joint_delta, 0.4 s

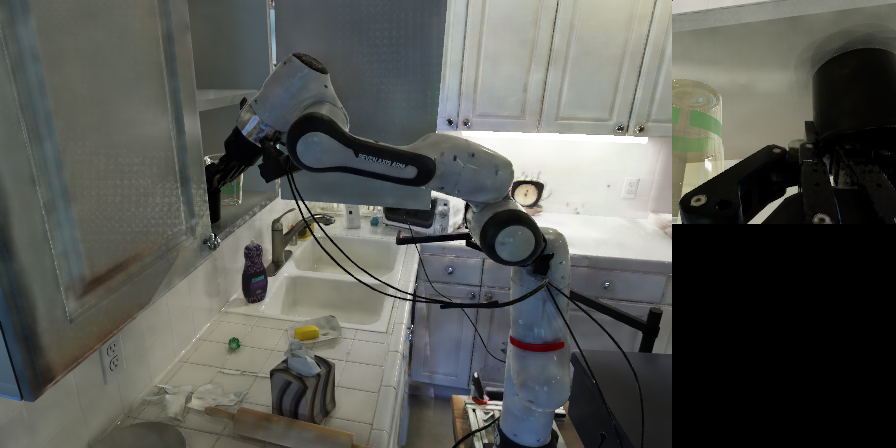R joints -11 6 13 -67 -12 115 20, 704 -17 556, 66 -15 -74, 28 96 5, 9. Camera 358 871 811, 9 -94 -34, -100 -9 0

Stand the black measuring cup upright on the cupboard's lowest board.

R502499501489488502505496
